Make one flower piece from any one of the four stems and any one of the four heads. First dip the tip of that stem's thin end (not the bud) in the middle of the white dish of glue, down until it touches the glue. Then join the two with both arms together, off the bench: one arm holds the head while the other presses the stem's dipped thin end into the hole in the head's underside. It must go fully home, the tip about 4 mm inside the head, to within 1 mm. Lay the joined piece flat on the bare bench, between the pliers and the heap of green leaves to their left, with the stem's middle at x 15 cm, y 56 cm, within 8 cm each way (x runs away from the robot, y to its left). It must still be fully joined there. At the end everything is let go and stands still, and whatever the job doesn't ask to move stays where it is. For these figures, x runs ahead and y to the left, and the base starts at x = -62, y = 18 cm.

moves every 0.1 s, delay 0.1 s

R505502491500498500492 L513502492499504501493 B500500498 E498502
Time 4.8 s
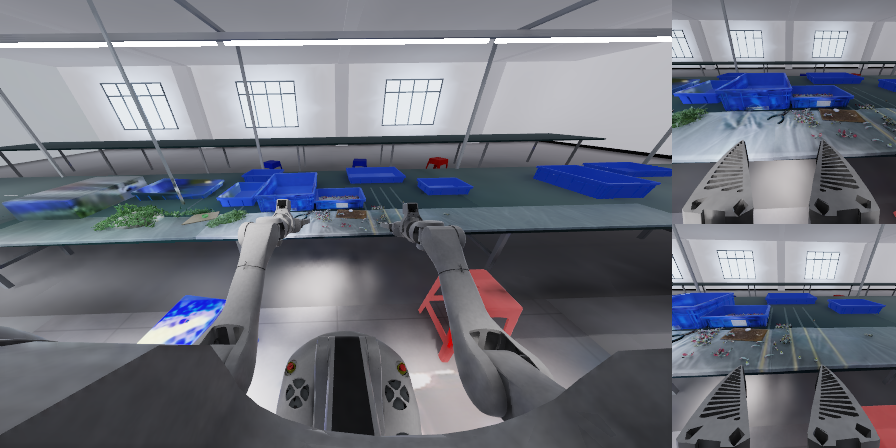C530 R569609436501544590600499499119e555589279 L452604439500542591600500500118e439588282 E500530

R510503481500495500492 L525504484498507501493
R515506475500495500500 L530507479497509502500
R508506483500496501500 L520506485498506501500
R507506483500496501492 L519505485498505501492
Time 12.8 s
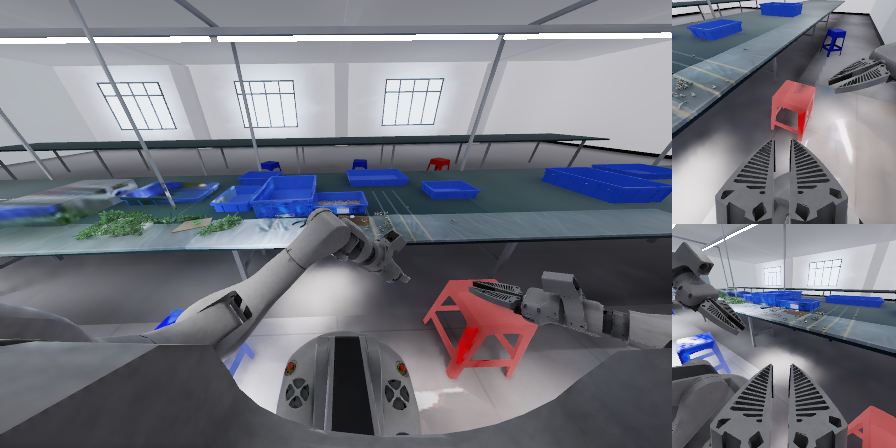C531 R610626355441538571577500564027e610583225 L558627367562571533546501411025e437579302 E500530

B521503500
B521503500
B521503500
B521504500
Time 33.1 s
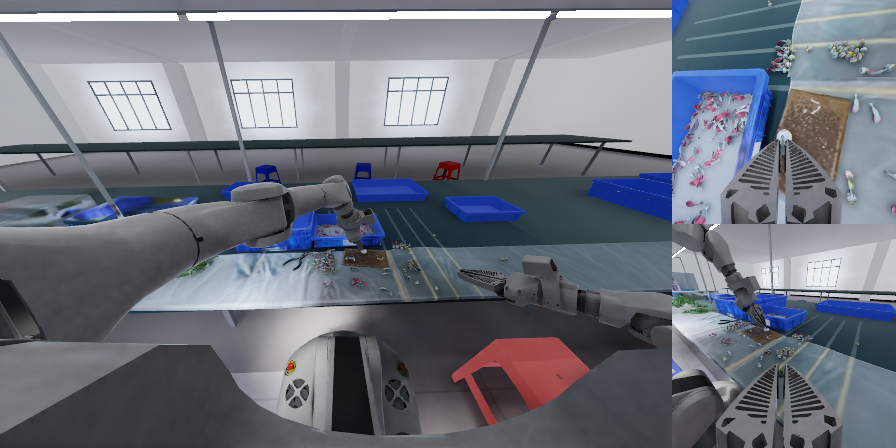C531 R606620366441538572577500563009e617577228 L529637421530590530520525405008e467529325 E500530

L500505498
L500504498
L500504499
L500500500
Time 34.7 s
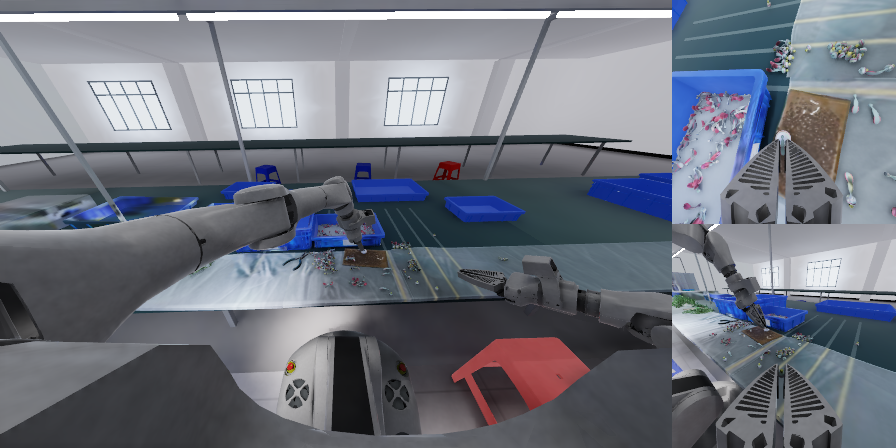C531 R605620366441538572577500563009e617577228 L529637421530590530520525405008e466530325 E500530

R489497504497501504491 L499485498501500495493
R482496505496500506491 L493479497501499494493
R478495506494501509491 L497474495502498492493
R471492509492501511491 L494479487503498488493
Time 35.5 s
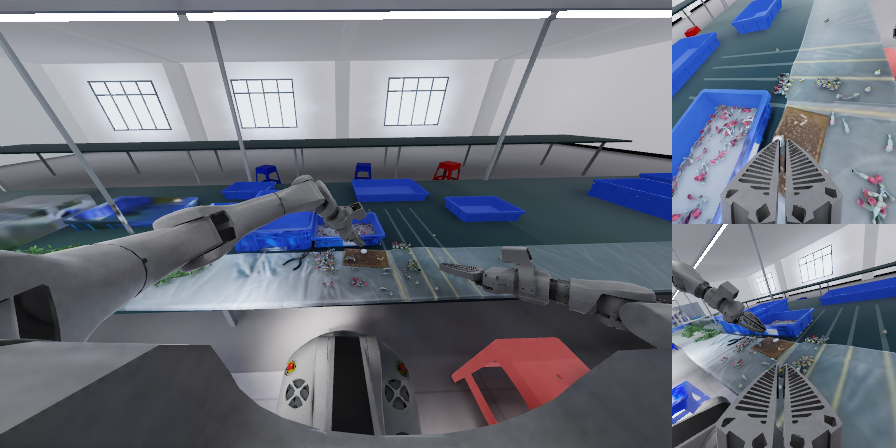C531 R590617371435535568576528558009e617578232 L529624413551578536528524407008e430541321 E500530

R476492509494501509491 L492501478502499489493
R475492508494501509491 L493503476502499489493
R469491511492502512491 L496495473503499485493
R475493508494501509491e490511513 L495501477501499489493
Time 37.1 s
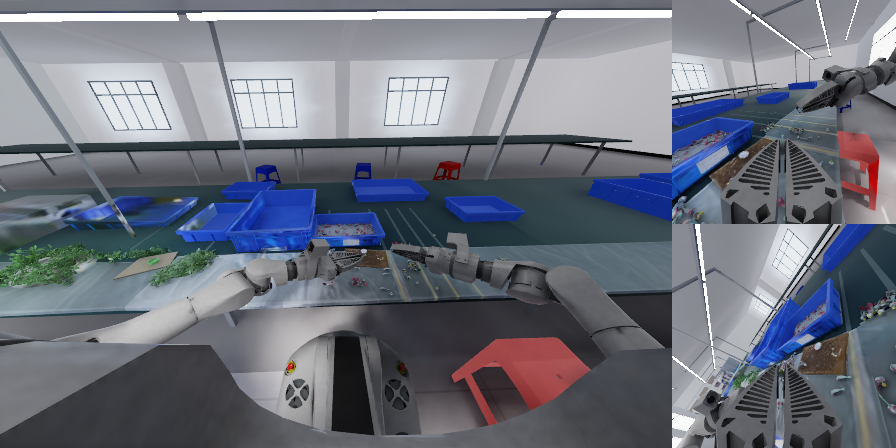C531 R549606383425520563547584529009e601592251 L522614379586520547547508412008e397569277 E500530

R479497502496501508491 L502497490501499491493
R482501497496501506491 L506494498501499492493
R483503495497500505491 L508493500501500493493
R485504495497500504491 L507495500501500494493
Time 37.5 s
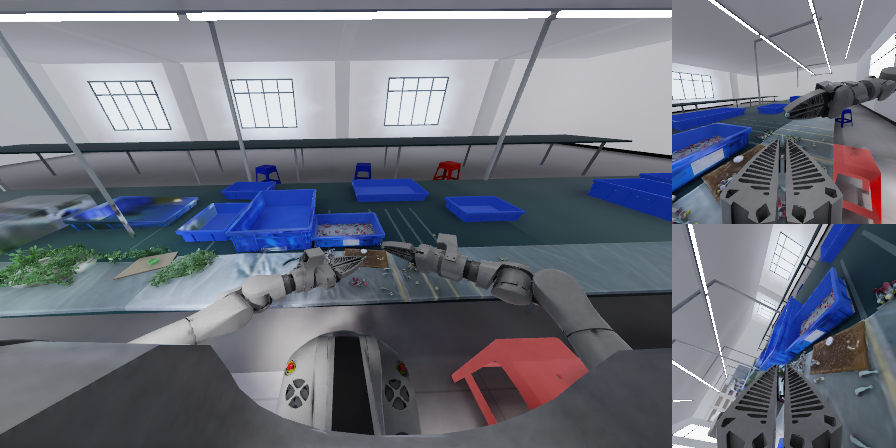C531 R542605384425516564538590523009e595596253 L522613376587509549548504413008e398574273 E500530

R488503496497500504491 L506495500501500495493
R490502497498500503491 L505496500501500496493
R491503497499500503491 L504496500
R491502497499500503491 L504496499500500497493
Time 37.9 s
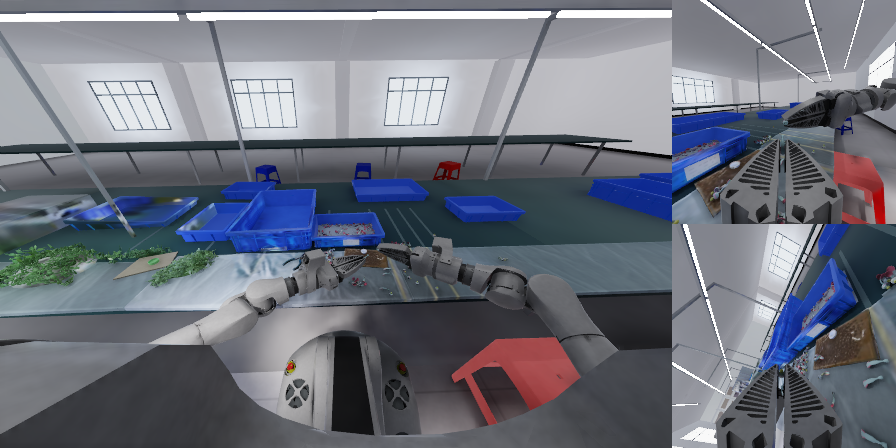C531 R538606383424514563534592520009e592597252 L524612376587504549549502413008e401577273 E500530

R492502498 L504496499501500497493
R492502498498500502491e499501496 L504496500501500497493
R495501499 L503497500
R499502500 L502498499
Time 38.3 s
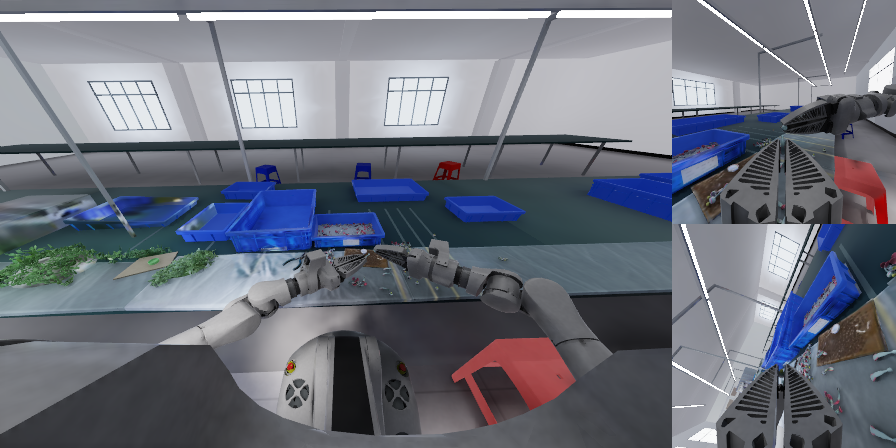C531 R535607382424513563531593519009e591598250 L525611376587501549549501413008e402578273 E500530

L501498499
L501498499
L501498499
L501499499
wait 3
L503499500
L505497500
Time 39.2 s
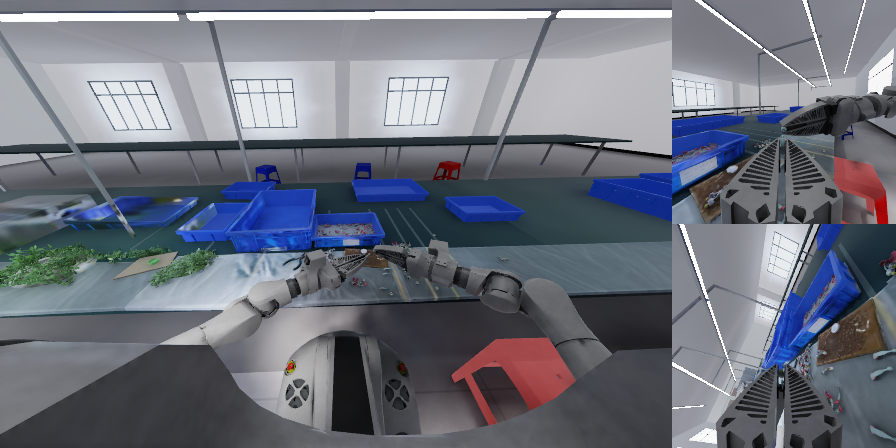C531 R535607382424513563531593518009e591597250 L525611376587500549549501413008e403579273 E500530

L505497502
L504498503
L504498504
L504498504
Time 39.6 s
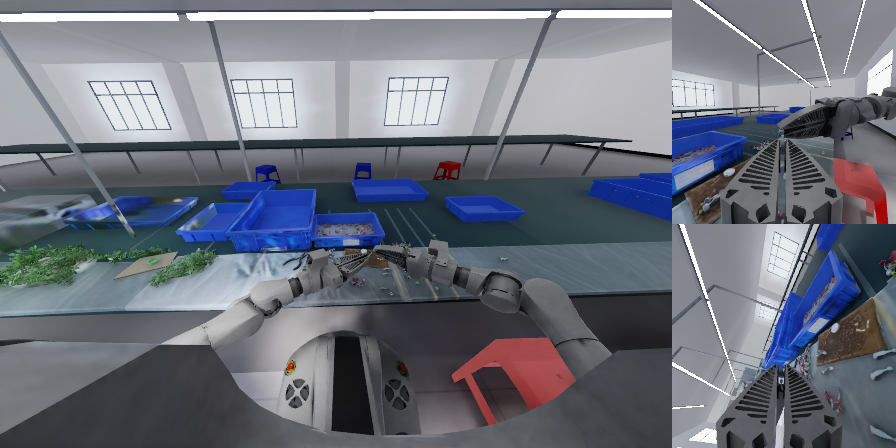C531 R535607382424513563531593518009e591597250 L527610376587500549549501413008e403579274 E500530

L504498504
L504497504
L505497503
L505497503
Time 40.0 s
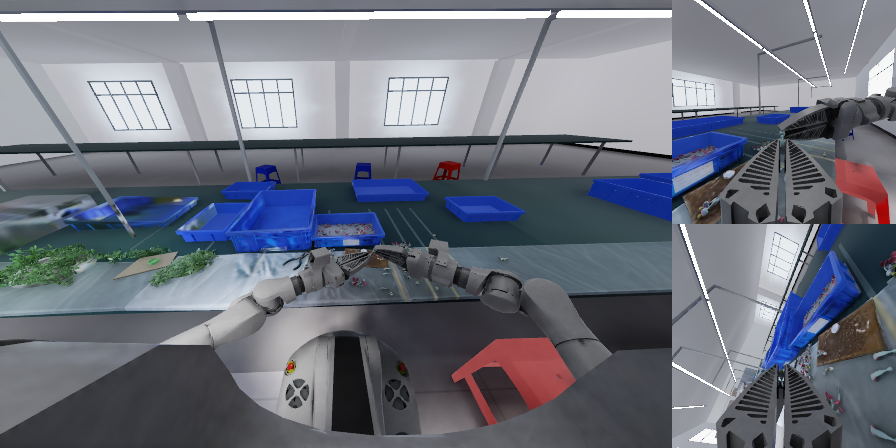C531 R535607382424513563531593518009e591597250 L528609377587500549549501413008e404579275 E500530

L504498503
L504498502
L503499501
L502499500
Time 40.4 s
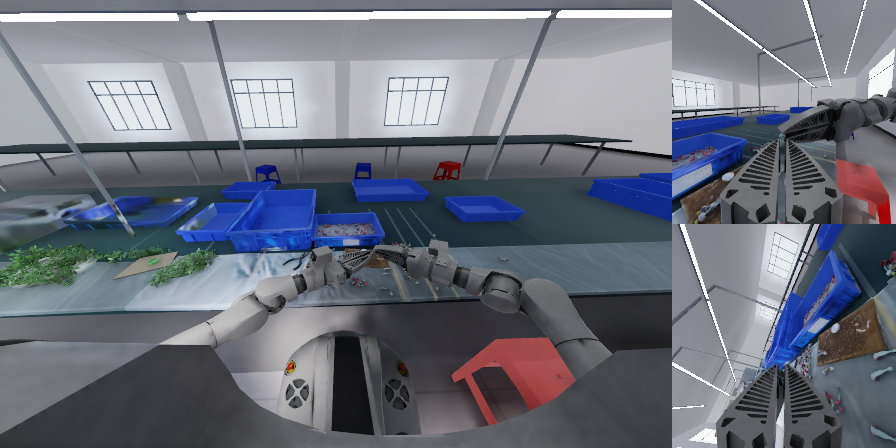C531 R535607382424513563531593518009e591597250 L530609378587500549549501413008e404579275 E500530

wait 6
R499500500500500500525
R499500500500500500525
R499500500500500500520
hold
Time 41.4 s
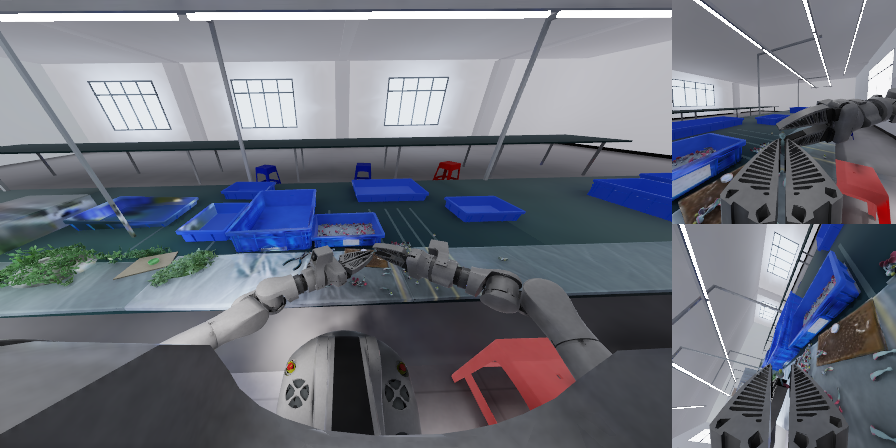C531 R535607382424513563531593518030e591597250 L530609378587500549549501413008e404579275 E500530

hold
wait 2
R504499497 L486501495499499500493
R508499494 L472502489
R511498493 L464504485499499501493
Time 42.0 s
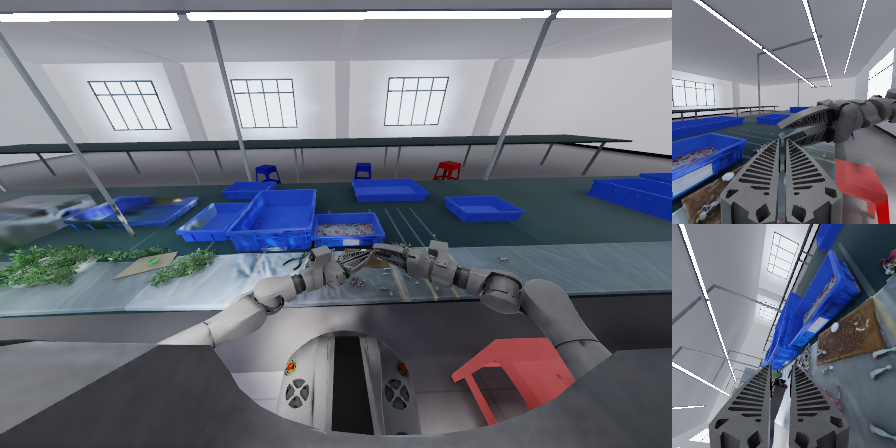C531 R536607381424513563531593518032e591597250 L527608377587500549549500413008e403578274 E500530

R507497495 L476503489
R508496494 L475505496497497502493
R512494492 L467505500496495503493
R513495490 L461510500495495505493
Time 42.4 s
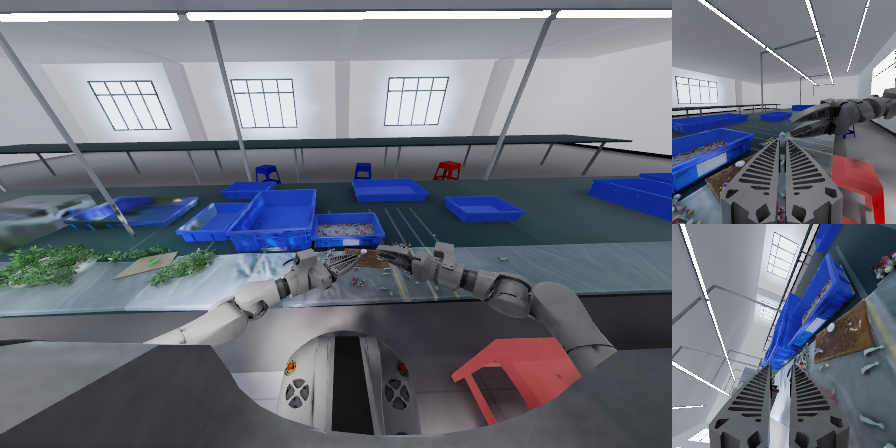C531 R539607379424514563532593518032e593597247 L516609374586503552552500414008e396573269 E500530

R508496493 L475509499496497504493
R507496494 L475509501496497504493
R509494493 L467508504495495504493
R510495492e511494491 L461510504494494505493e486479488
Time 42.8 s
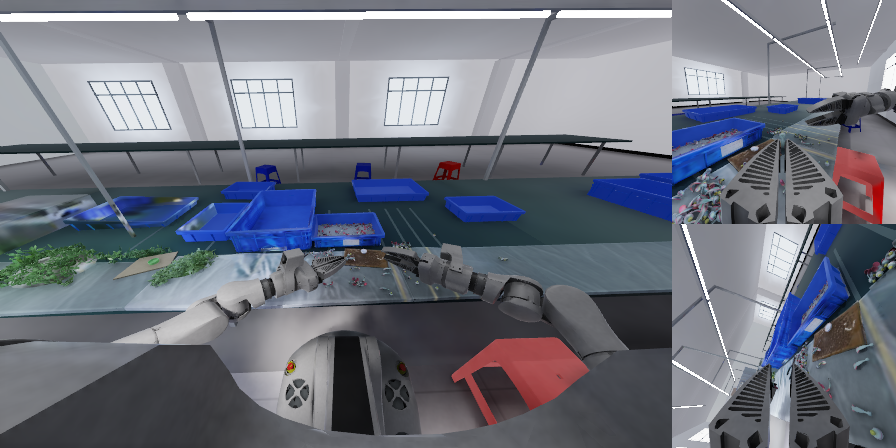C531 R542606376424514563532593518032e595596245 L505611375582511556556498417008e390566265 E500530

R507496495e510495493 L475509501496496504493e491487490
R507497498 L476512499495496504493
R505496497 L468510502495495504493
R507495497 L462510503495495505493
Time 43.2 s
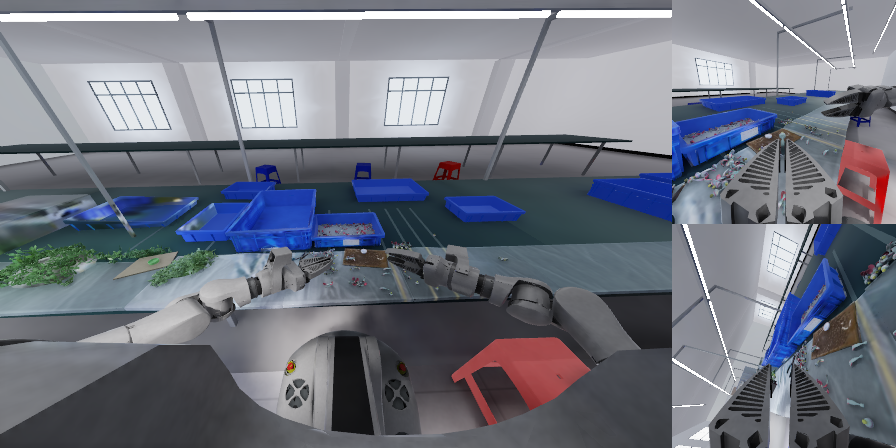C531 R544606373424514563532593518032e598595243 L493614377578519560562497421008e386559262 E500530

R505495498 L475509501496497504493
R503496499 L475509501496496504493
R502496499 L467508503495494504493e494485490
R503496500 L462510503494494505493e494484488
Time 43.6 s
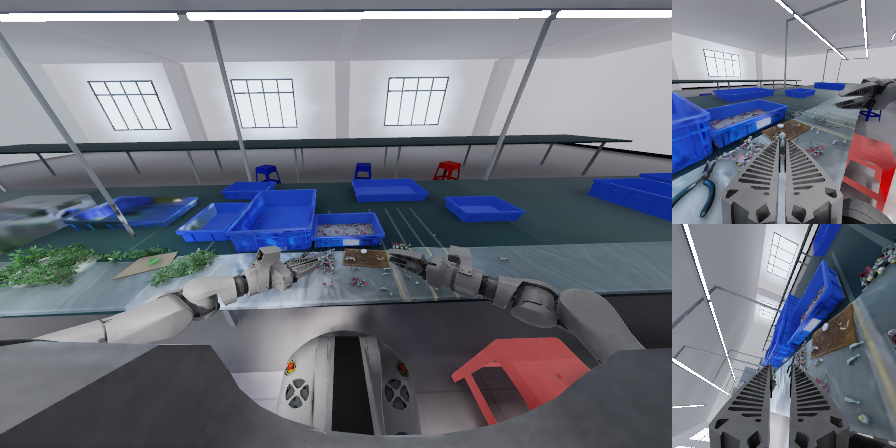C531 R546606373424514563532593518032e598594242 L481616379573526564566497425008e383551261 E500530

R502496500 L477514497494497503493
R502496500e506497498 L477513497495497504493
R502496500e506496497 L468509502495495504493
R501497501 L463511502494494505493e497490488
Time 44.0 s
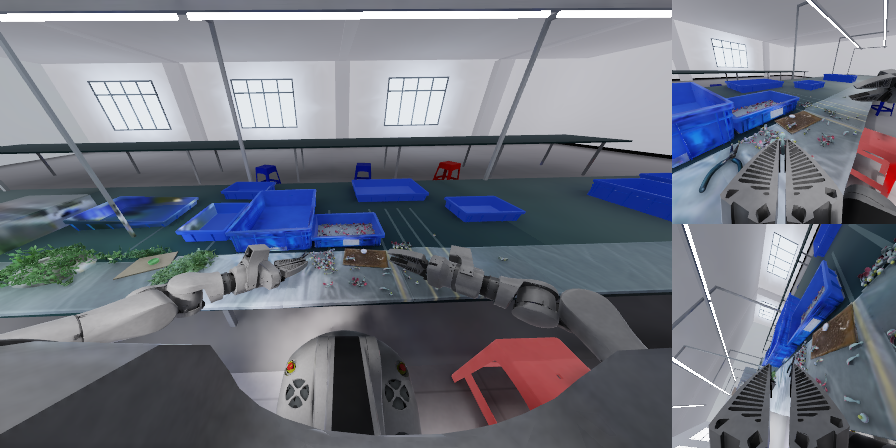C531 R546606372424514563532593518032e599594241 L470619380567534566571497430008e381546258 E500530

R500498501 L474510500496496504493e499503484
R500498501 L476518495494496503493
L469514499494495504493
L462511503494495505493e499498488
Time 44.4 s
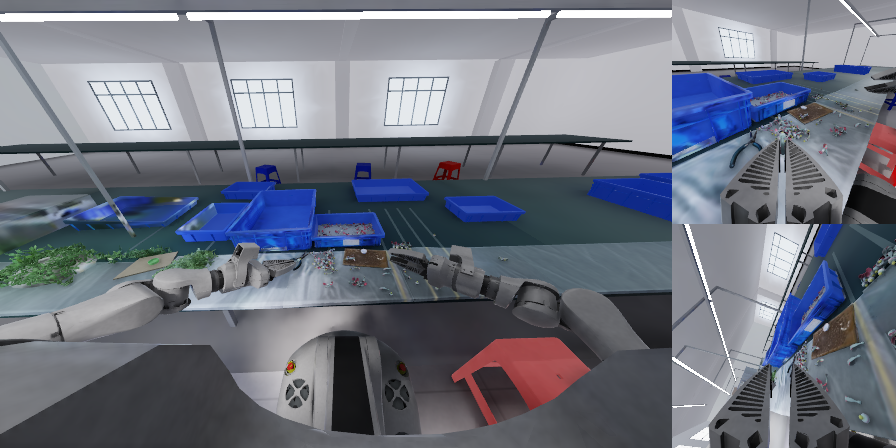C531 R546605372424513563531593518032e600594241 L458621381561541568575497434008e380543254 E500530

L475511499495497504493e500511485
L475513499495495503493
L469510501495495503493
L463510502494494504493e500503492
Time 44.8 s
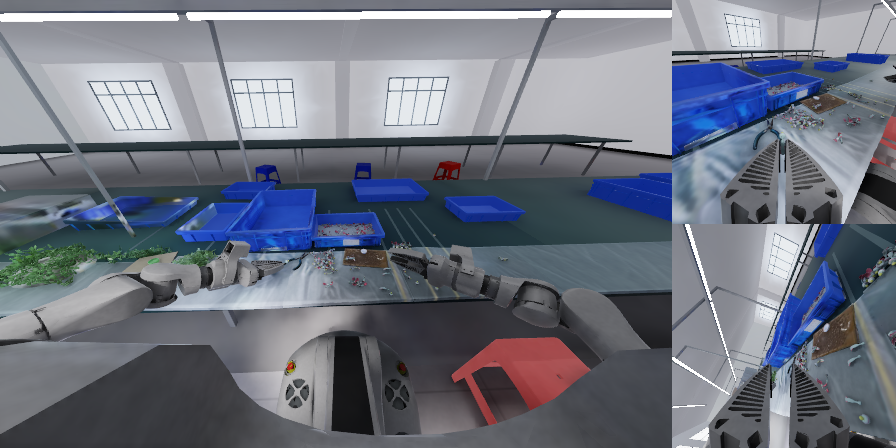C531 R546605372424513563531593518032e600593241 L445624383553550569580498440008e380543250 E500530

L475508501496496503493e501510491
L477509501496496503493
L469508504496495504493
L465508505496495505493e500504498
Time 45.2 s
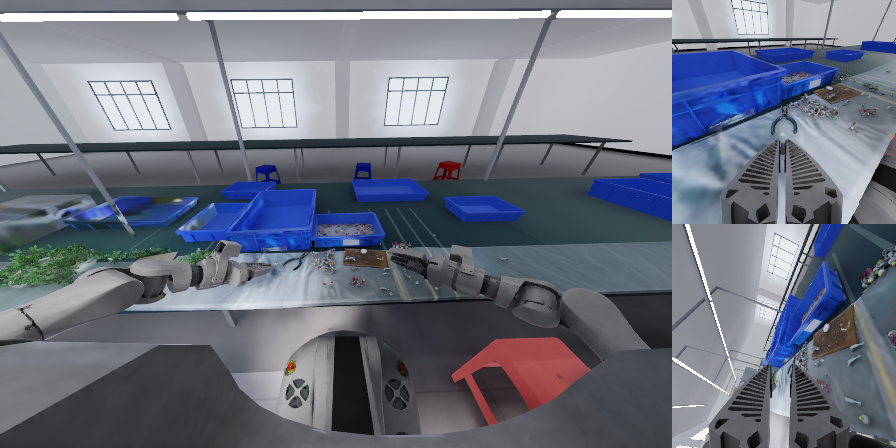C531 R546605372424513563531593518032e600593241 L435628383547556568583499444008e380544248 E500530

L475506503497496503493e501508497
L485508503498497501493
L489513502
L490514502
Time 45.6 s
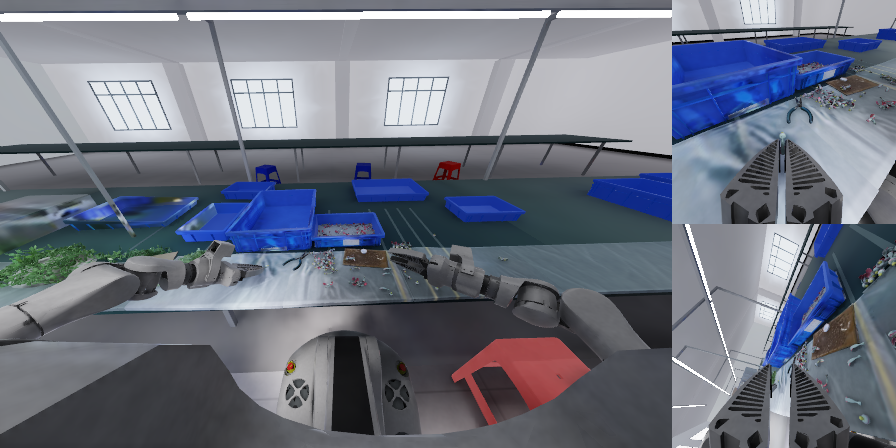C531 R546605372424513563531593518032e600593241 L426632384541561568585500448008e380546248 E500530

L492509504e503513500
L493506503500499500493e503513498
L495506502
L496506501
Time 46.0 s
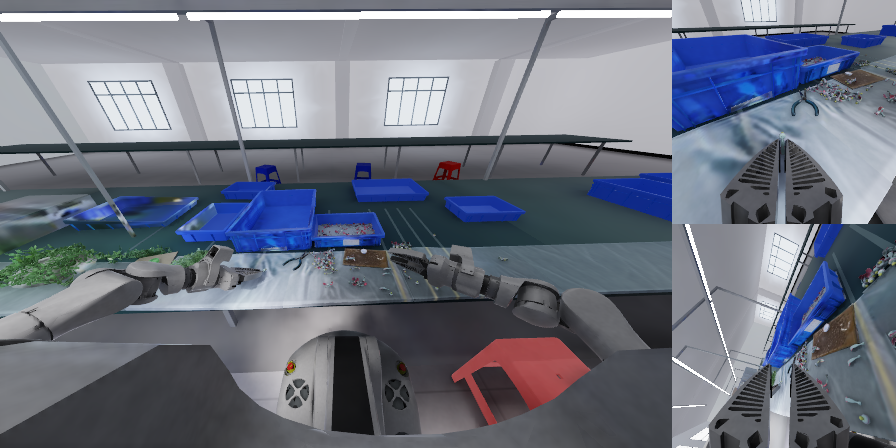C531 R546605372424513563531593518032e600593241 L423637385541561568586500448008e381549248 E500530

L496505501
L496504502
L496504502
L497502502500499501493
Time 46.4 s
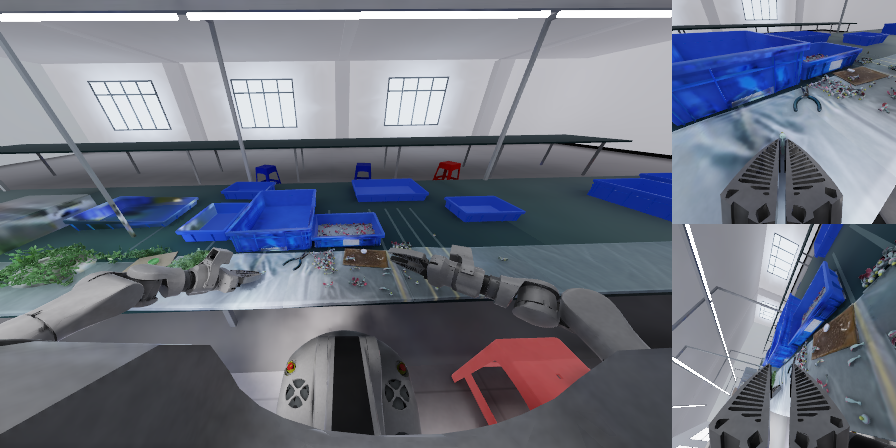C531 R546605372424513563531593518032e600593241 L422639385540562567586500449008e381550249 E500530

L498500502
hold
hold
hold
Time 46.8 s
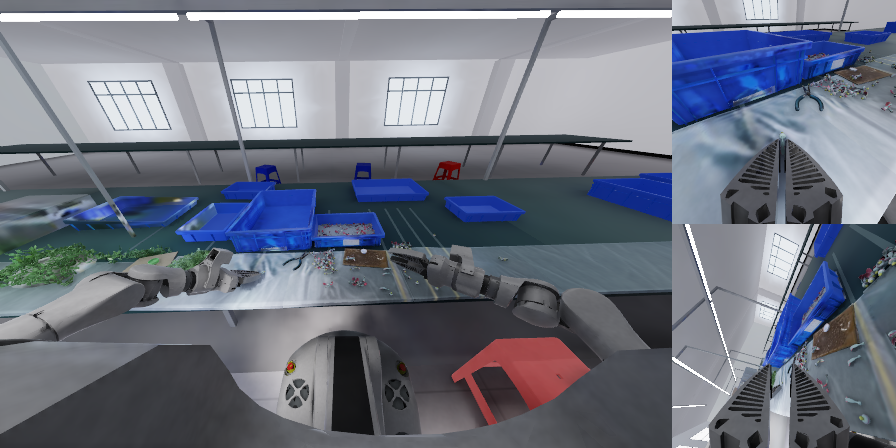C531 R546605372424513563531593518032e600593241 L422640385539562568586501449008e381551249 E500530

hold
L499502500
L500504500
L500503500500500500525
L499501500501500500525
L499501500500500500520
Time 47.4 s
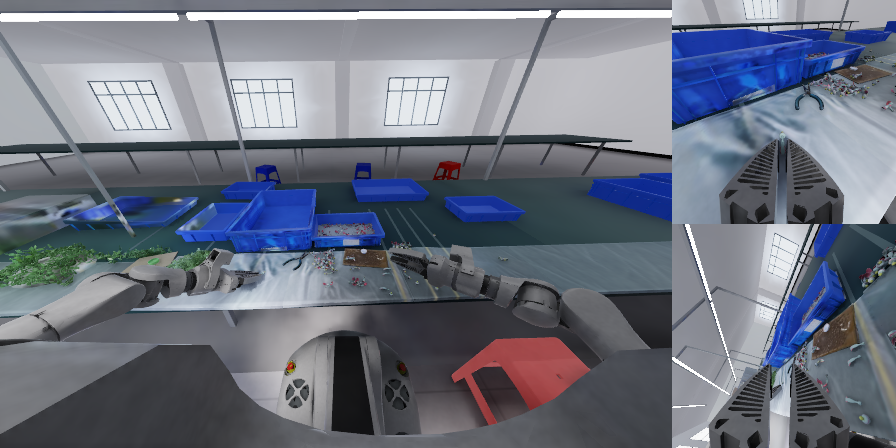C531 R546605372424513563531593518032e600593241 L422640385539562568586501449020e381551249 E500530

hold
hold
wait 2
L498491496
L495481492
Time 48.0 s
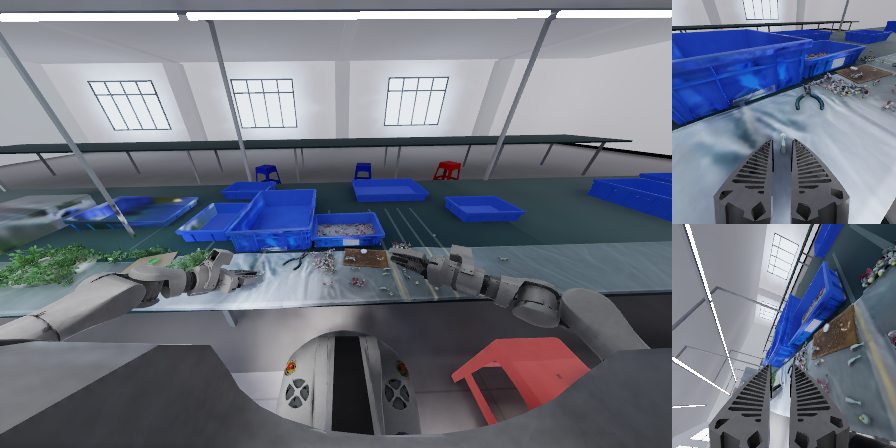C531 R546605372424513563531593518032e600593241 L421640385539562568586501449031e381550249 E500530

L495472485
L495469480
L499486483e499496483
L503504488e501504492
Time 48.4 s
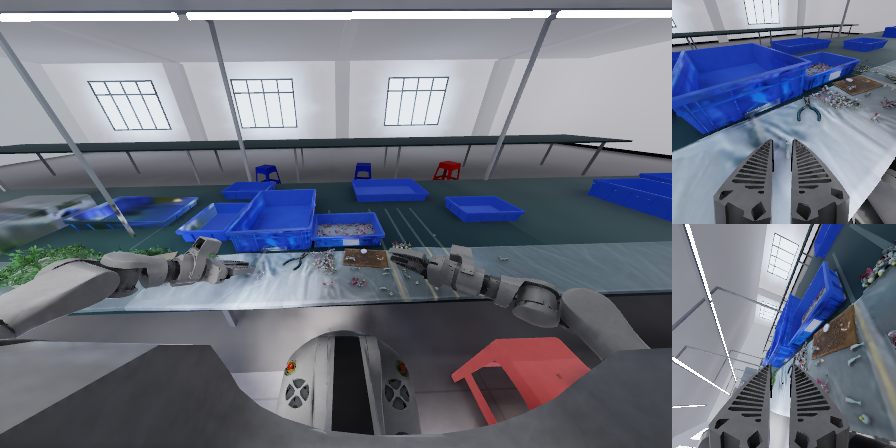C531 R546605372424513563531593518032e600593241 L418626382539561569586502450031e379545243 E500530

L502503497
L501498501
hold
hold
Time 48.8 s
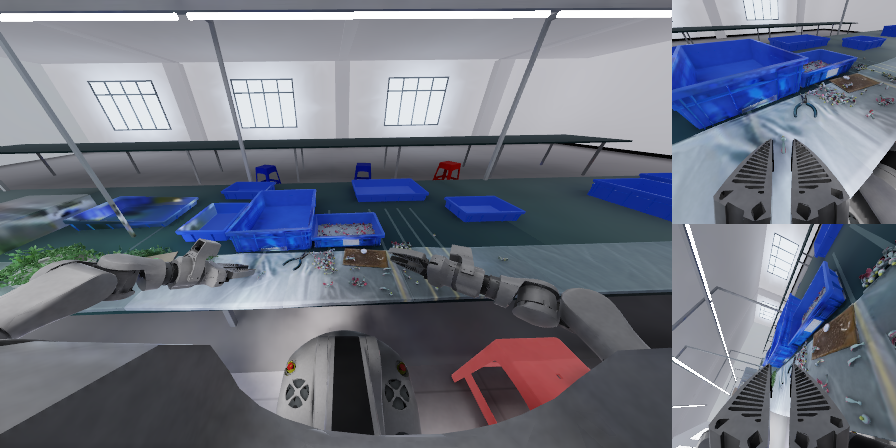C531 R546605372424513563531593518032e600593241 L418627380539562568586501449031e380545241 E500530

hold
hold
hold
hold
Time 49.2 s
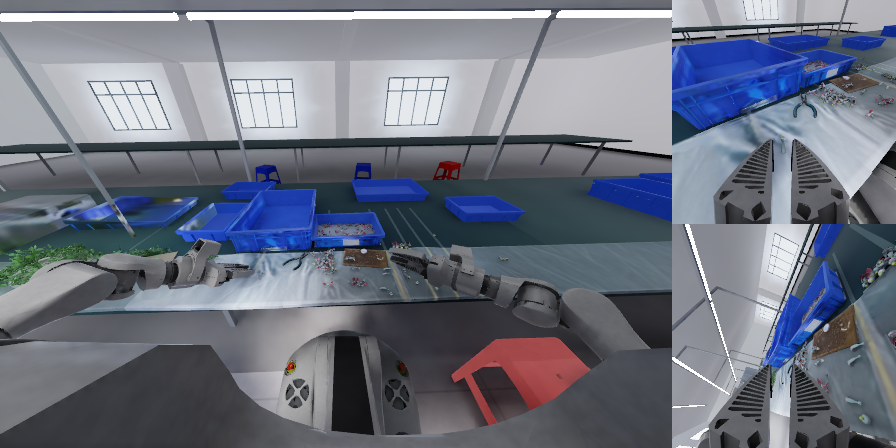C531 R546605372424513563531593518032e600593241 L418627380539562568586501449031e380545241 E500530

hold
hold
hold
hold
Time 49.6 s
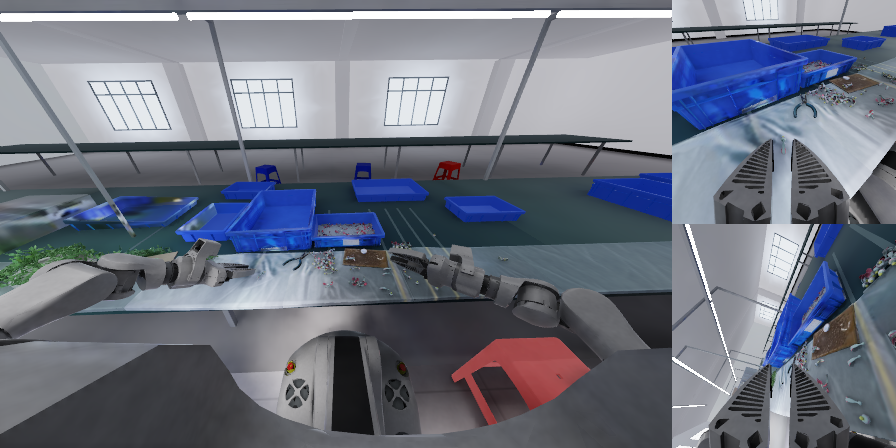C531 R546605372424513563531593518032e600593241 L418627380539562568586501449031e380545241 E500530

hold
hold
hold
hold
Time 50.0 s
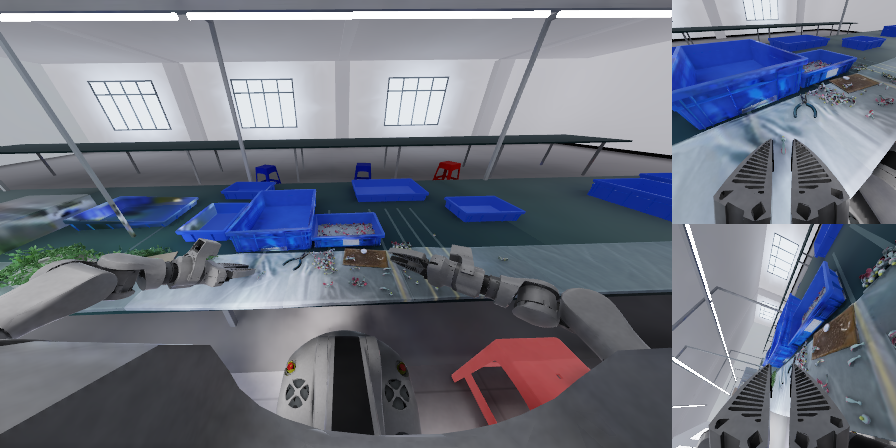C531 R546605372424513563531593518032e600593241 L418627380539562568586501449031e380545241 E500530

done
